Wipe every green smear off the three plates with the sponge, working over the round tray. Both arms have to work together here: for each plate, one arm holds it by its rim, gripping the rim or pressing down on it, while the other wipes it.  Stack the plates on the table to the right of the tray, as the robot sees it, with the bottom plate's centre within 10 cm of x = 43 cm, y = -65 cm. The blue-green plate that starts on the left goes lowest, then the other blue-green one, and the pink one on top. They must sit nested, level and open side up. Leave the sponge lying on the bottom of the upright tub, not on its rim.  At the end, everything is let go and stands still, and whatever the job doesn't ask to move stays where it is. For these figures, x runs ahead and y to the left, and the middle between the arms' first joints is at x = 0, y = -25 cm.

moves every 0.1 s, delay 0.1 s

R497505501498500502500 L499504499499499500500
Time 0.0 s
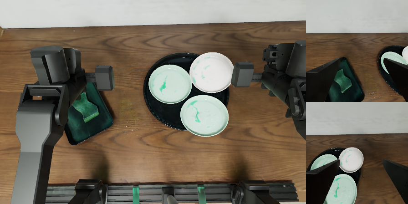C569 R575622323500566575600499501085 L452623320500564576600499500087

R494509501495501503500 L498508498498497499500
R487521503489502507485 L495517496497494499500
R481530504484503511485 L492524494495492498500
R475539505479503514481 L489535492492489497500
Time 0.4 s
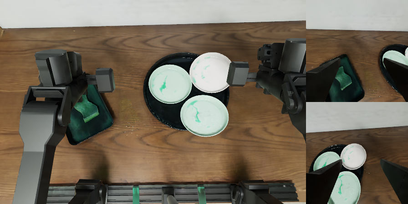C569 R572627323498574567600505498070 L451628318497567574600499506086

R472542506477504516492 L488542490491486497500
R471544506476504516478 L486547489490484497500
R470544506476504516493 L486547489489484496500
R471546505476504515479 L485548489489484496500
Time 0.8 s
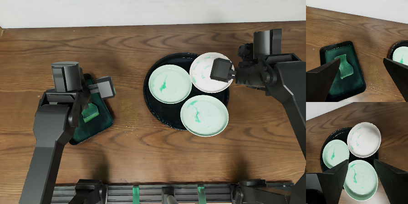C569 R562645326484590541596523487042 L446644314486577563597497525086

R470546506477504515494 L486548489490484496500
R473547506482503512485 L486547489490485497500
R474546507486502510500 L487545489490485497500
R478544507492502506494 L489538491491487497500
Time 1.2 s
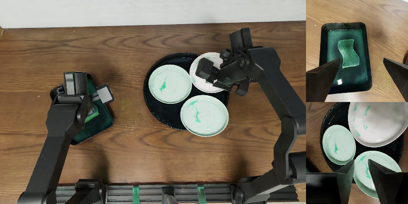C569 R551664328469594515590534473021 L441663309478586546589498546086

R481541507495501503500 L491532492493490498500
R488530505 L494521495496493499500
R493520503 L496513497498496499500
R497508501 L498504500
